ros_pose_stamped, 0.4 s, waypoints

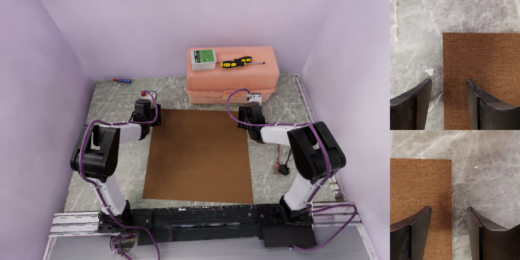R 423 -221 36, 78 -8 -62, -8 -100 3, 46. L 463 222 34, 79 -7 -61, -8 -100 0, 46. Camera -82 22 875, 48 0 -88, -3 -100 -2
right_pose: {position: {x: 0.4233, y: -0.2215, z: 0.0359}, orientation: {x: 0.899, y: -0.032, z: 0.435, w: 0.031}}
right_gripper: {position: 0.0460}
left_pose: {position: {x: 0.4629, y: 0.2215, z: 0.0341}, orientation: {x: 0.897, y: -0.037, z: 0.440, w: 0.019}}
left_gripper: {position: 0.0455}

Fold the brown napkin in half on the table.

right_pose: {position: {x: 0.4375, y: -0.2216, z: 0.0246}, orientation: {x: 0.891, y: -0.035, z: 0.451, w: 0.026}}
right_gripper: {position: 0.0453}
left_pose: {position: {x: 0.4756, y: 0.2248, z: 0.0214}, orientation: {x: 0.891, y: -0.040, z: 0.452, w: 0.019}}
left_gripper: {position: 0.0448}
